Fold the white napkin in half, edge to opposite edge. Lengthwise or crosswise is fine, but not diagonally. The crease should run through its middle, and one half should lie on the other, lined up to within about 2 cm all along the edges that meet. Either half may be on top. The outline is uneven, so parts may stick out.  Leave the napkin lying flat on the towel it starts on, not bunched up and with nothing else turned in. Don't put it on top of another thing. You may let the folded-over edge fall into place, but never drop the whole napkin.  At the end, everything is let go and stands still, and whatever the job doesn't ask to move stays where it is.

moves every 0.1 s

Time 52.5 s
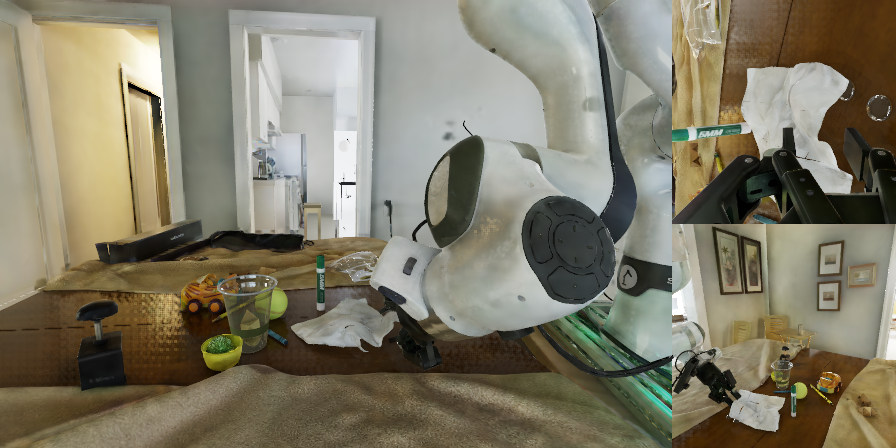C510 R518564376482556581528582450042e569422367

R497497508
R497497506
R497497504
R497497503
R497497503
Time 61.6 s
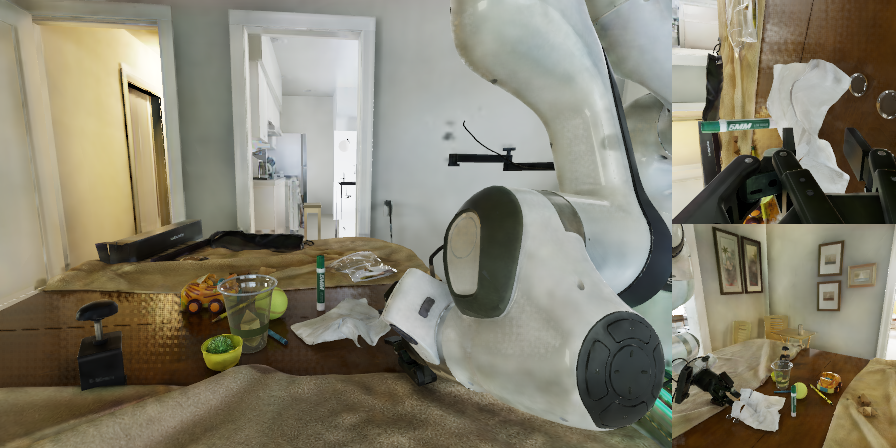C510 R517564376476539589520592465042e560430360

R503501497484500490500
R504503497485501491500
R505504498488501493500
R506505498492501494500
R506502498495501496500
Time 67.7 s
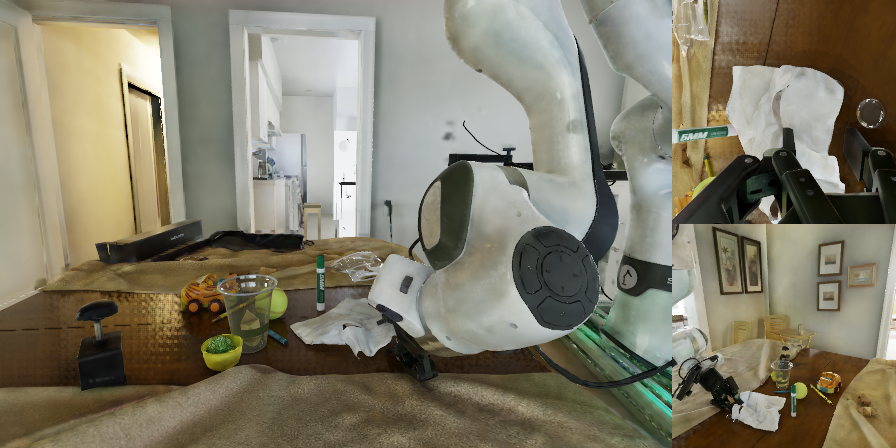C510 R518570378481556581529581450042e564426367

R500497501
R500492500
R500488500
R500483500
R501479501
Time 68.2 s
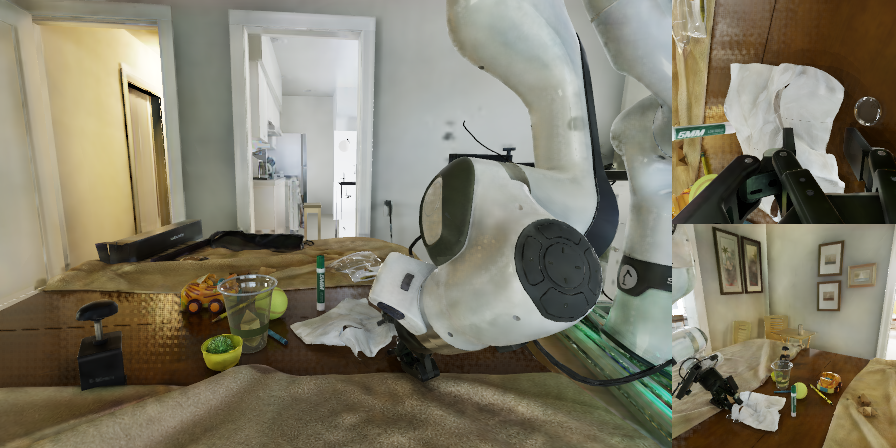C510 R518569377481558579530580449042e566425367

R501475501
R502474500
R502478501
R502482501
R502486502
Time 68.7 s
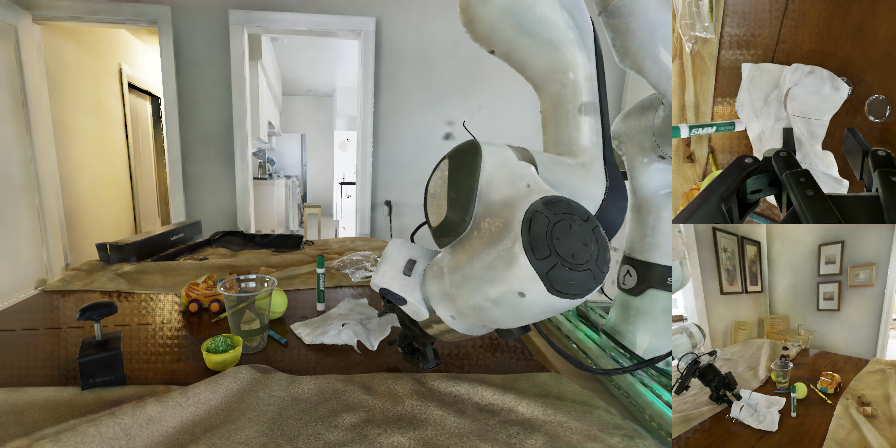C510 R518566377480558579530580449042e569422366

R502488503
R501489502
R501489502
R500490502
R500491502
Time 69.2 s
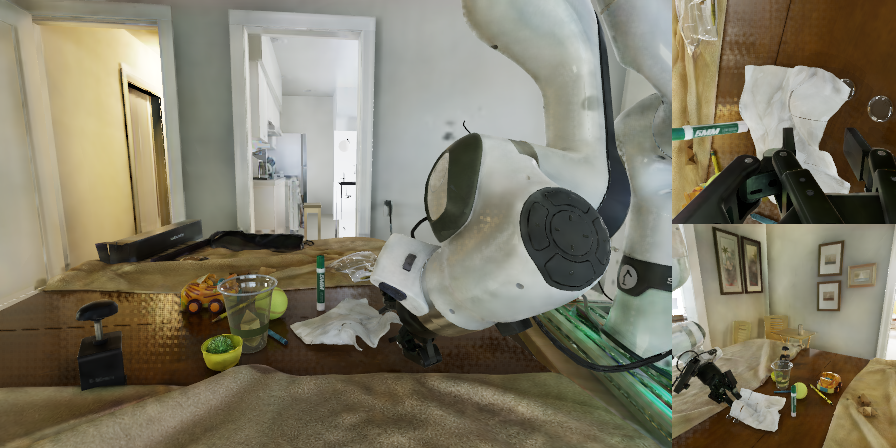C510 R518564377481558579530580448042e570421366

R500494503
R501496503
R501499502
hold
hold
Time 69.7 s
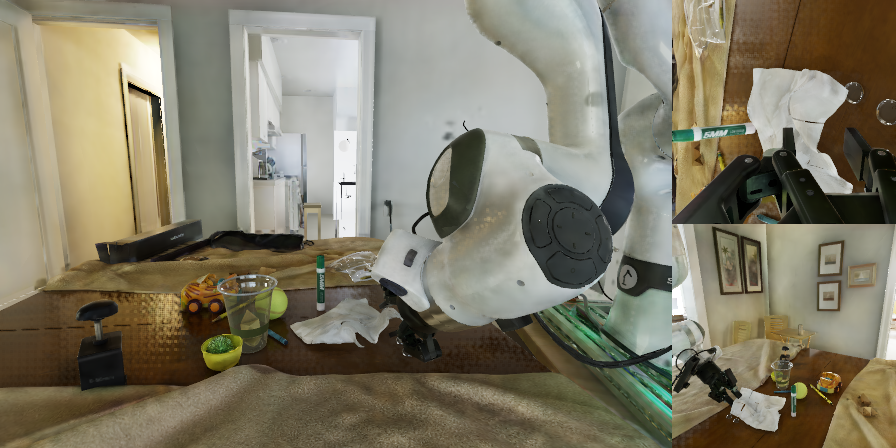C510 R518562377481556581529581450042e571420366

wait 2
R499502499
R499502499
R499502499
R499502499
R499502499
R499502499499500500460
R499502499499500500460
R499501499499500500461
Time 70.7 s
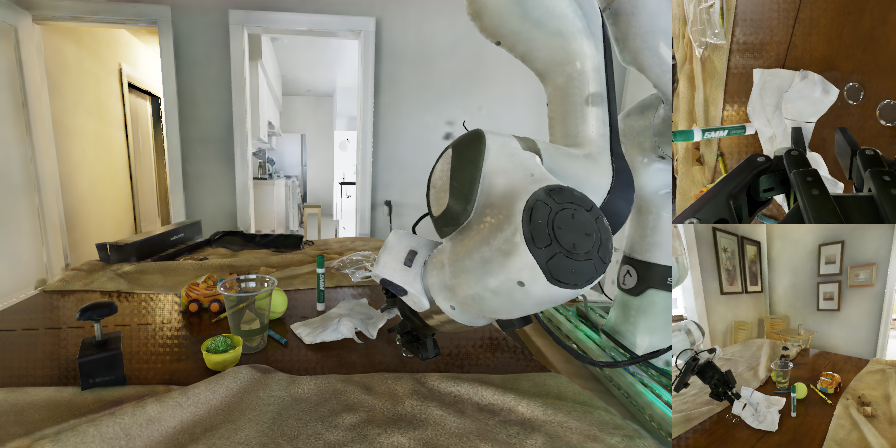C510 R518562377481556581530581450027e571420366

R499501499499500500471
R499501499499500500475
R499501499499500500475
R499501499499500500475
hold
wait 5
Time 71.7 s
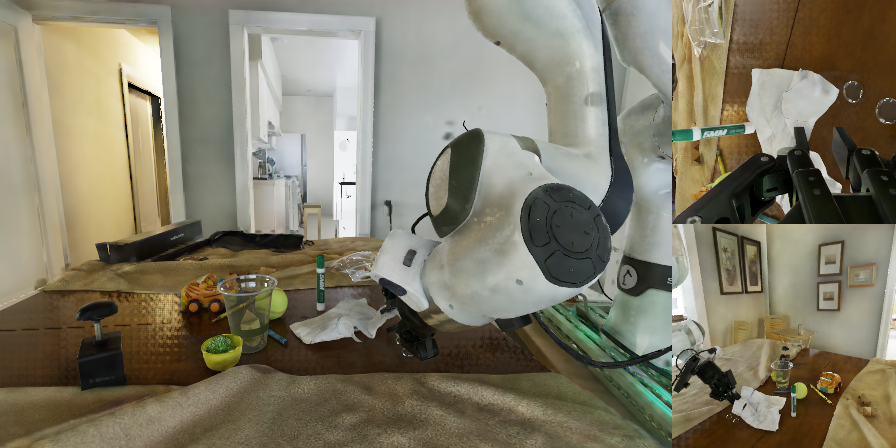C510 R518562377481557580529581450026e571420366

hold
hold
hold
hold
R504489495494500497490
R509478488487499494490
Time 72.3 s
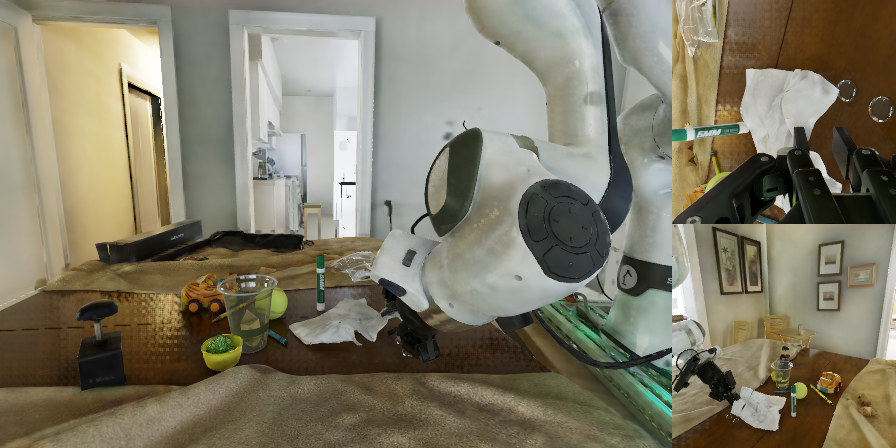C510 R519563375483560578531578446026e573419366

R511465486482499492490
R513454488480497492490
R511449489480495493490
R510449490480494494490
R506454487481494495490
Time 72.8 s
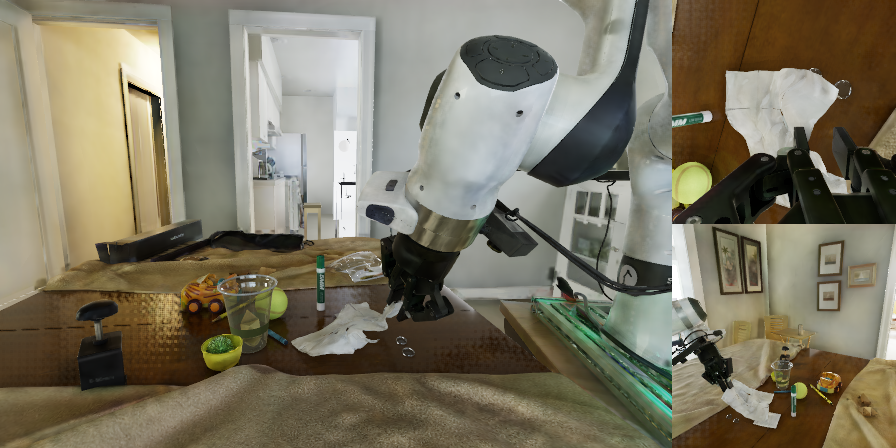C510 R519552367492583555541553426025e594408365

R503460484481493495490
R501468475482493494490
R499476468482493494490
R500484472486494495490
R500488467486495493490
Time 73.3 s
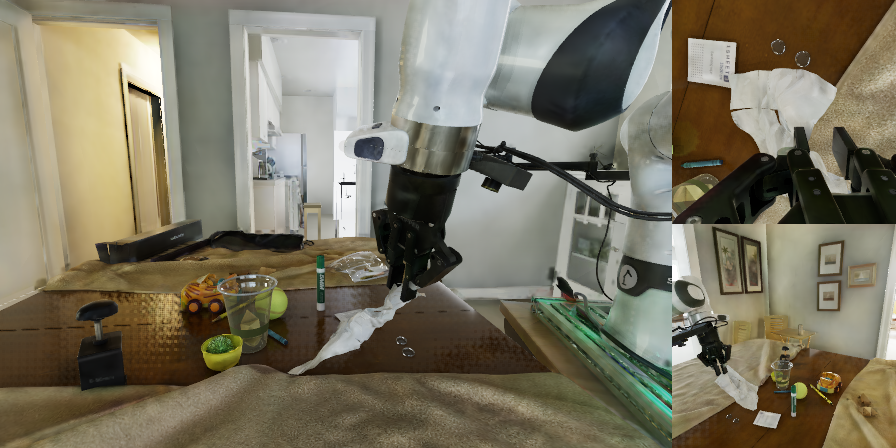C510 R518543356496594532550530419025e608405360

R499491462484495491490
R500495464482495488490
R502499469481496486490
R504505480481496484490
R505509487481496483490
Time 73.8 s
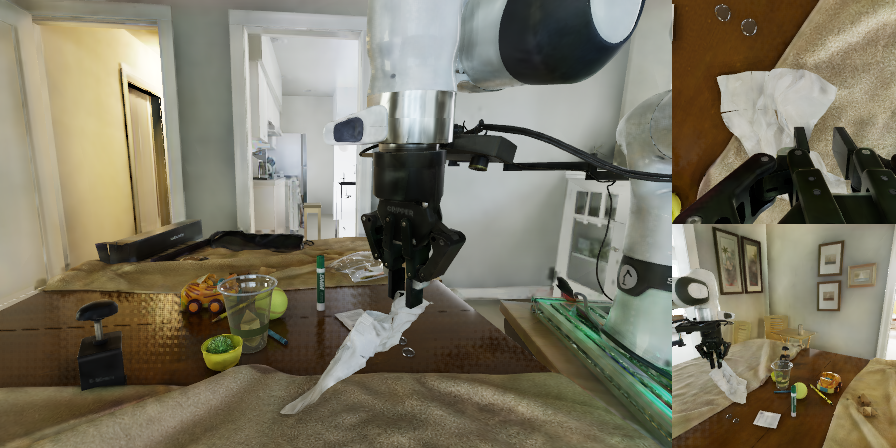C510 R517541345505599509556504417025e606405361

R502513498482496483490
R500515504483497483490
R498514508486497485490
R498512508488498487490
R499509506490498489490
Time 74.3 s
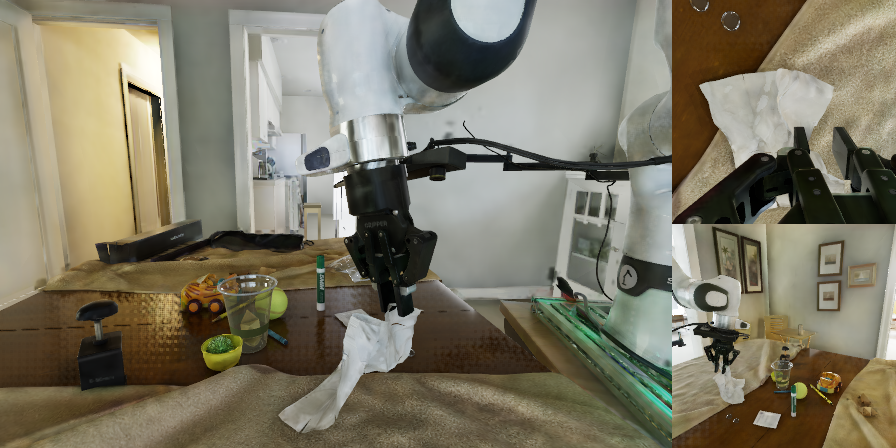C510 R515546348519598490558481421025e596408366

R500506503491498490490
R501504503492498491490
R501503503493498491490
R502503503493498492490
R503503502494499492490
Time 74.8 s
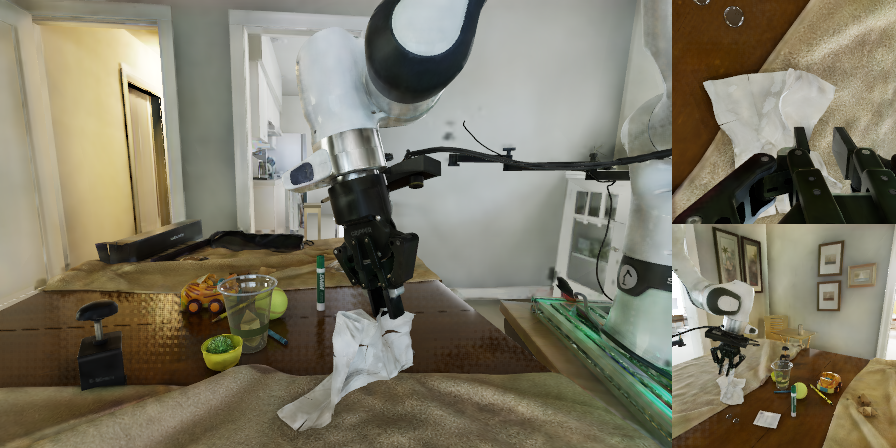C510 R513548350525595483558471424025e589410370

R504501500496499493490
R505500499498499494490
R506499497498499495490
R507498497499499496490
R508497498499500496490
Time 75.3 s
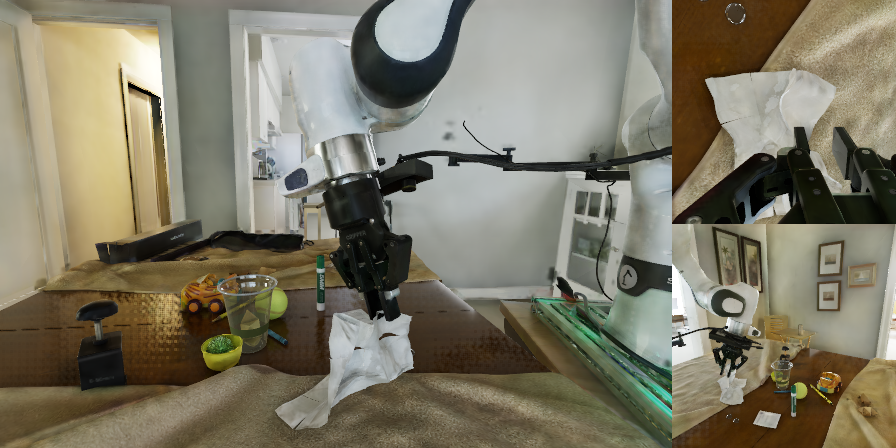C510 R512549350527594480558468425025e587411372

R508497498499500496490
R507498498499500496490
R504498499
R502499499
hold
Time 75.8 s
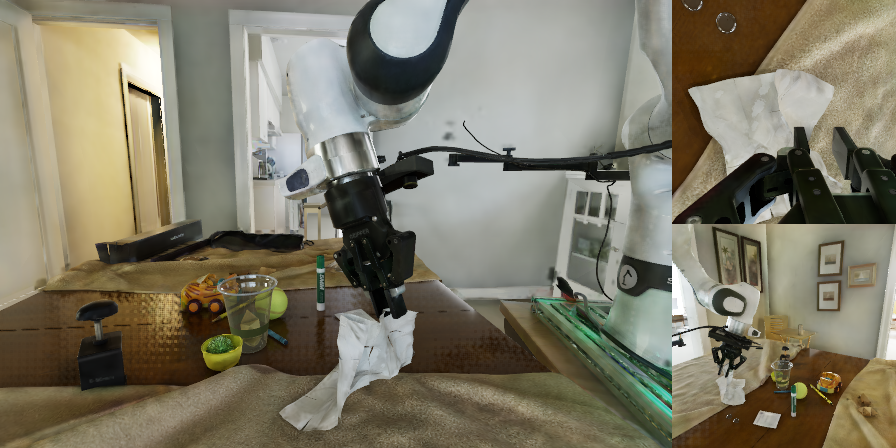C510 R514548350530593480556465425025e587411372

hold
hold
hold
hold
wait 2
R494503507495500495490
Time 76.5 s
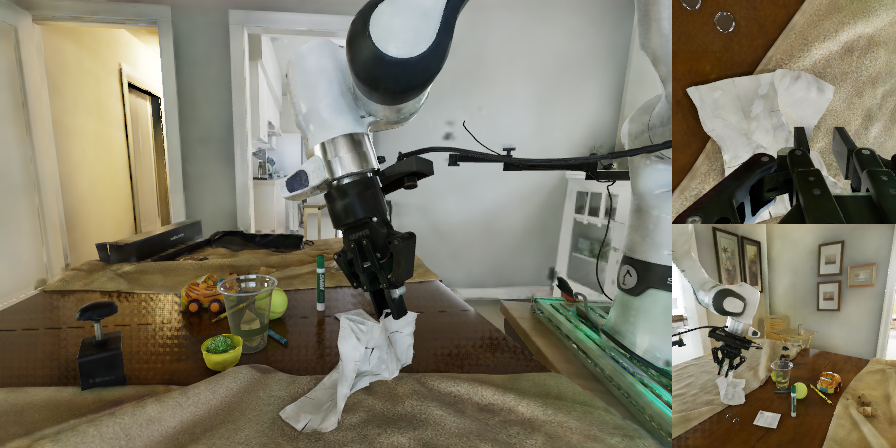C510 R514548350531593479556464425025e586412372

R488506514489500490490
R482510521484500486490
R477515525481501484490
R480515518485501488490
R480516514486501489490
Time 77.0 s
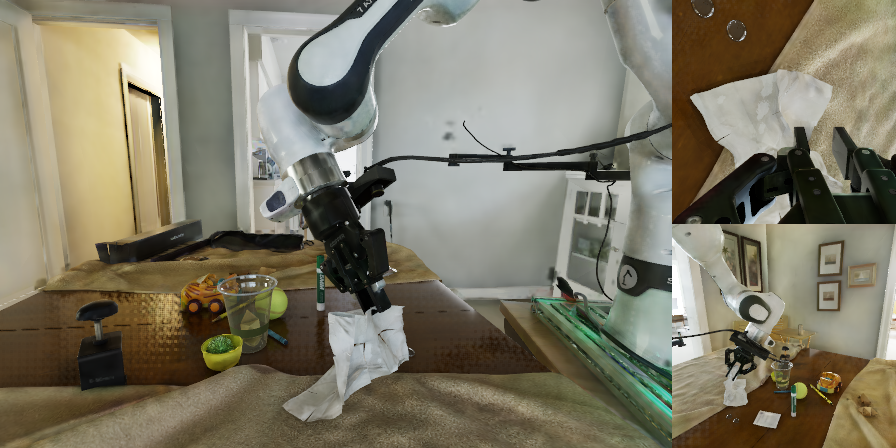C510 R510550357545582465549445433025e574419381

R483513509487500490490
R484509508488500490490
R487506507491500493490
R488506507492500494490
R490506506493500495490
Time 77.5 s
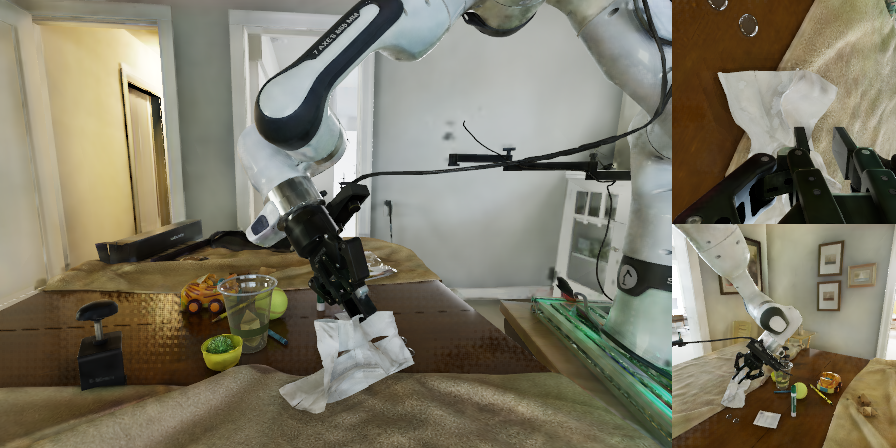C510 R507554360553572455543432440025e564429388

R491505506493500495490
R491506506493500495490
R491506506493501494490
R491506507493501494490
R492505505494501496490
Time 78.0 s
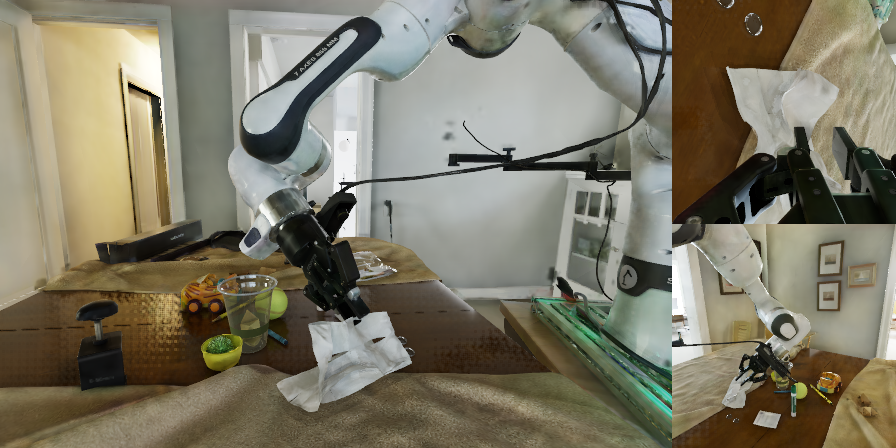C510 R505555362558565450538425446025e559436391

R494504504496501498490
R496502502
R497500501
R498499501
R499498501
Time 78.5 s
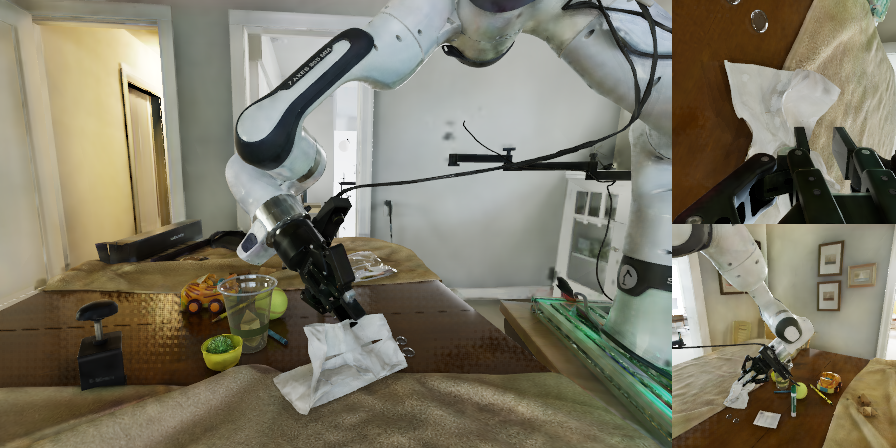C510 R504556363558563449536423447025e558439393

hold
hold
hold
hold
hold
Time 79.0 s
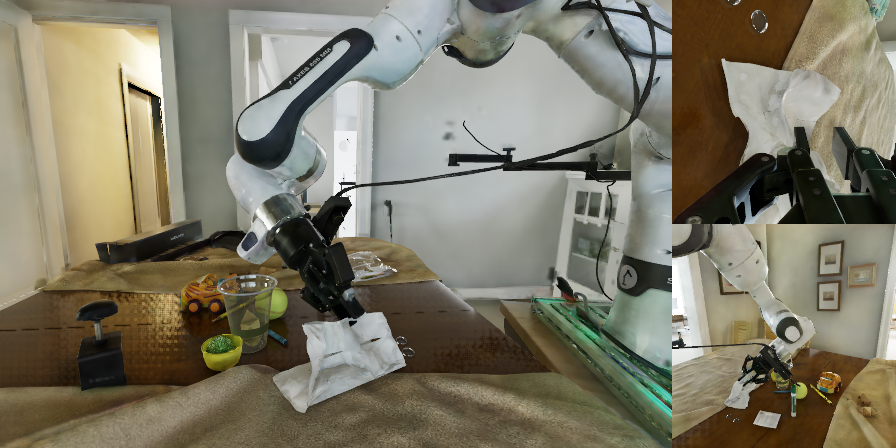C510 R503556363558563448536423448025e558439393

hold
hold
hold
hold
hold
hold
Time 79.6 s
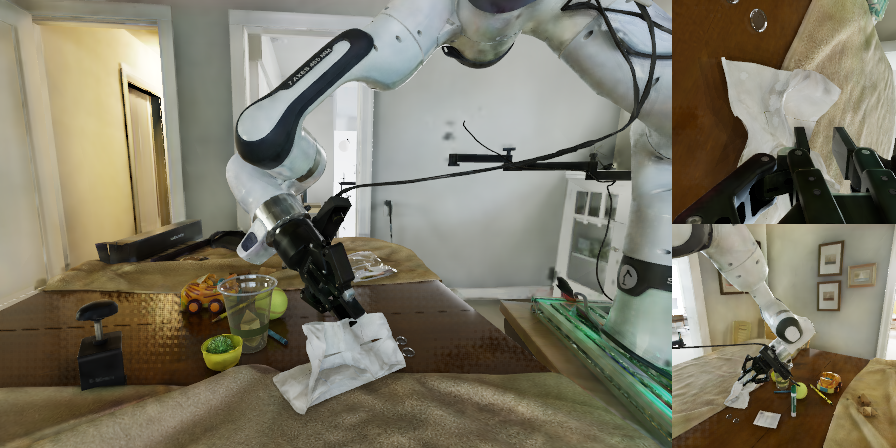C510 R504556363558562448536423448025e558439393

R497504503503500502514
R495508507506500505510
R490509512512500510512
R487508516518499515505
R490496516522499518505
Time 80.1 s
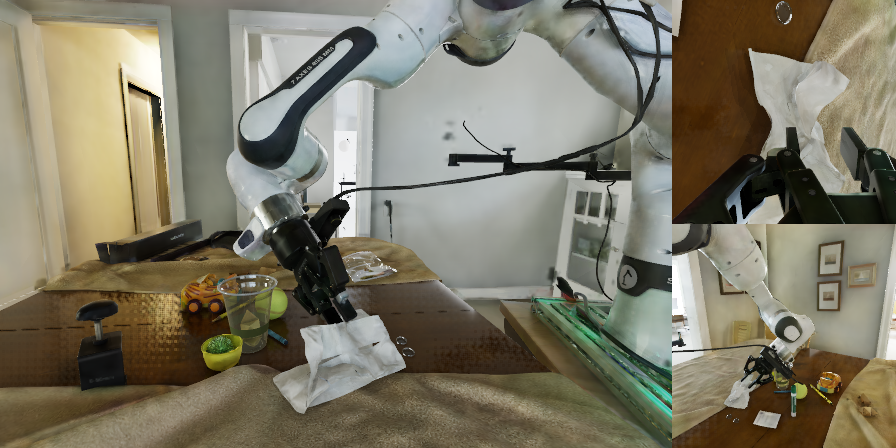C510 R499559366552571452542430443037e559437392

R493482513525499519500
R496460504524500518516
R498444498523500517514
R495439488518500513527
R492440481513500509518
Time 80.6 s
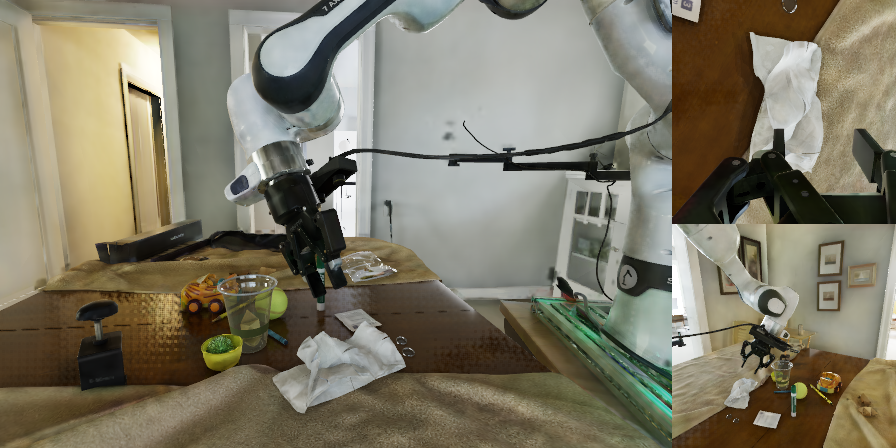C510 R494544364538587469553452431058e570423383

R495461486509500505516
R501481494506501502508
R504496502504501500500
R505502506503501500500
R505502506503501500500
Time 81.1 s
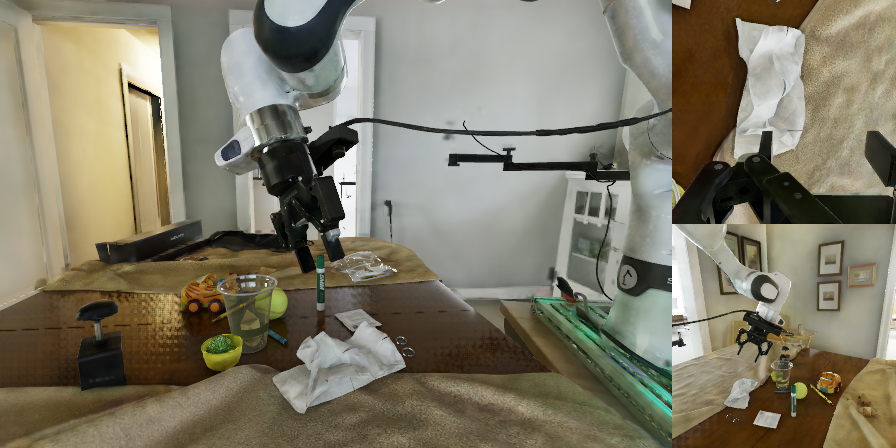C510 R493536360536589472555456429070e574419379

R504501505
R503500505
R501499503
R500498502
hold
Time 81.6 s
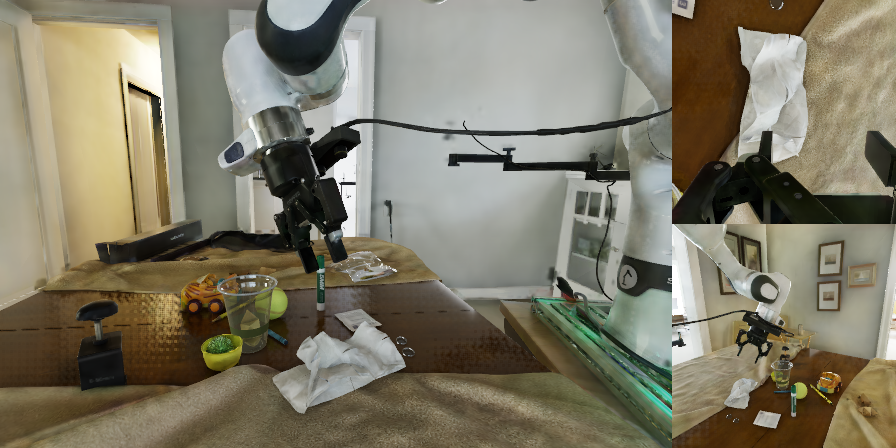C510 R493537361536590474554457428070e575419379

hold
hold
hold
R499502499
R499502499
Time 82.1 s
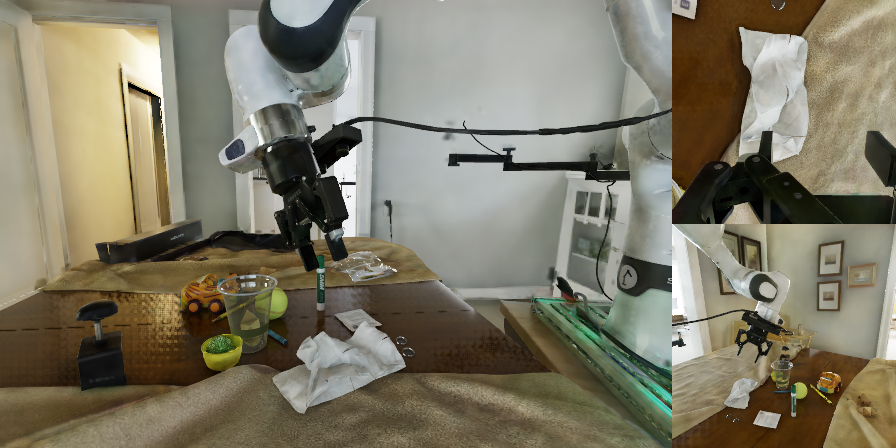C510 R493536361535590475555458427070e576418378

hold
hold
hold
hold
hold
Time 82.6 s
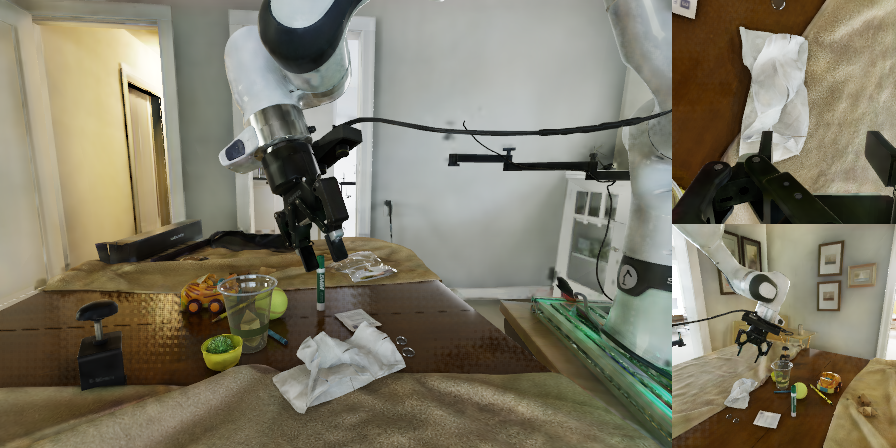C510 R493536361535590475555458427070e576418378

hold
hold
hold
hold
hold
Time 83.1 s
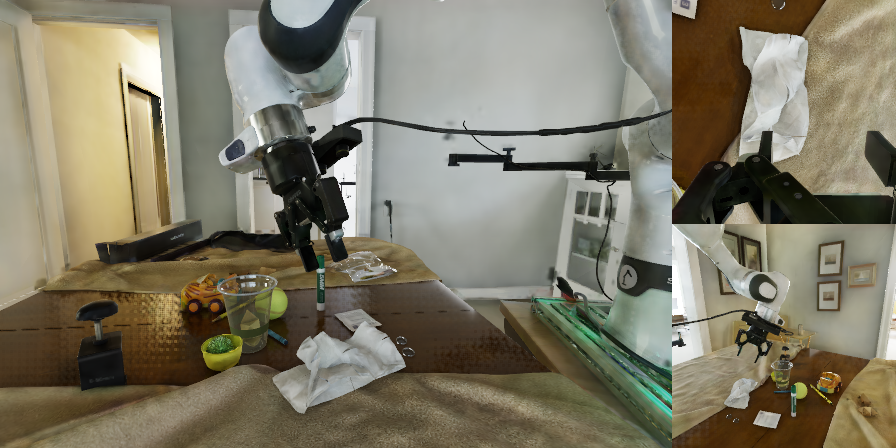C510 R493536361535590475555458427070e576418378

hold
hold
hold
hold
hold
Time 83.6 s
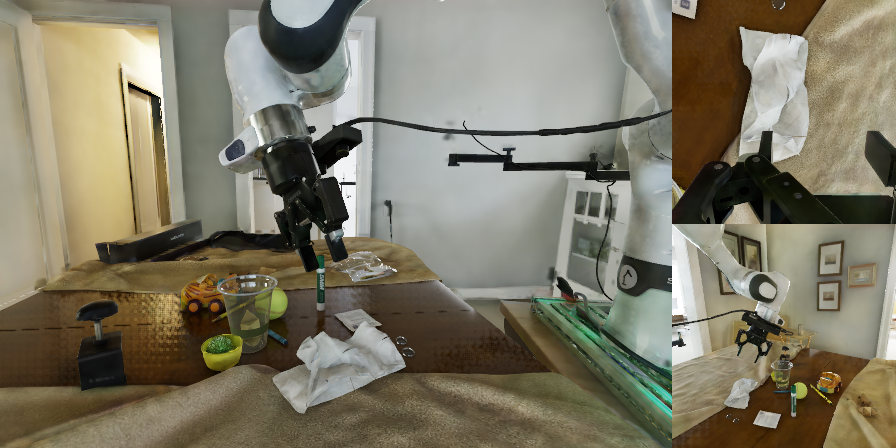C510 R493536361535590475555458427070e576418378

done
